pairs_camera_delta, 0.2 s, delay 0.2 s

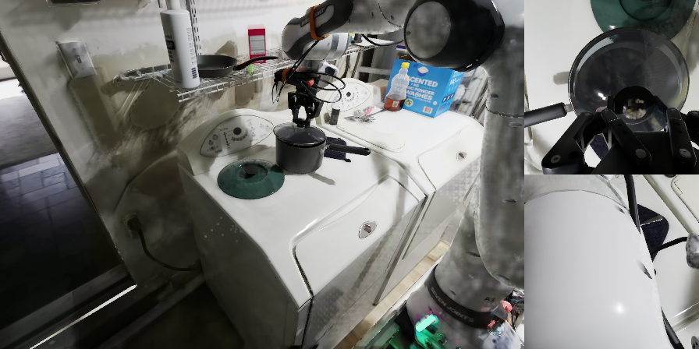R 140 -186 923, -6 84 54, -66 -44 61, 55. Camera 570, -1 -81 -59

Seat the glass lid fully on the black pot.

position x=+5 y=-19 z=-6 rotation rx=+3.3 ry=+1.9 rz=-3.7 grip=-40
